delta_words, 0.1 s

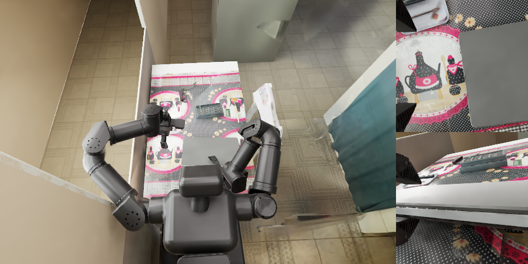R 59 1211 435, -40 51 77, 0 83 -55, 49. L -189 1139 543, 1 100 0, -17 0 -99, 104. Camera 1301, -1 89 46, 100 1 0

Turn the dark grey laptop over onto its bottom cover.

R right 4 down 28 near 8 tipnear 1 ccw 1 open 17 L right 0 tipaway 0 close 1
